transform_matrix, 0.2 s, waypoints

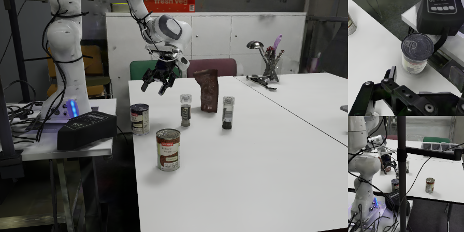R 317 -87 146, -50 -50 -71, -71 71 0, 88. Camera 246 -1190 465, 14 92 -36, 99 -15 -1
matrix: -0.498 -0.708 -0.501 0.317 -0.501 0.706 -0.500 -0.087 0.708 0.002 -0.706 0.146; gripper: 0.088

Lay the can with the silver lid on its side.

matrix: -0.496 -0.708 -0.502 0.311 -0.501 0.706 -0.501 -0.098 0.709 0.003 -0.705 0.134
